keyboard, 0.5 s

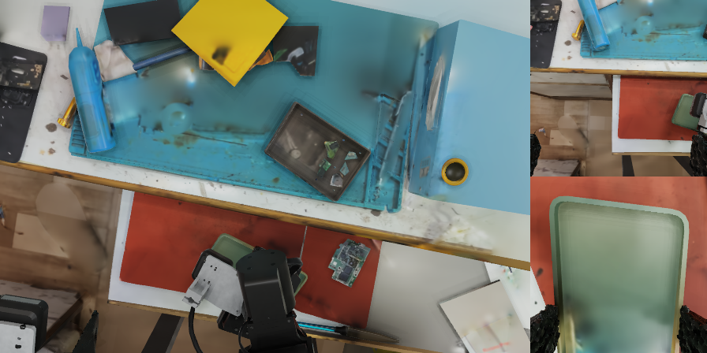R -38 800 -259, -23 97 12, 45 0 89, 72. L -228 544 -220, 8 87 48, 98 1 -17, 94. Camera 852, -2 99 -14, 100 2 0

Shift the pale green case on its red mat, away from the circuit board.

R> a24 r1 w9 i2 q14 x5
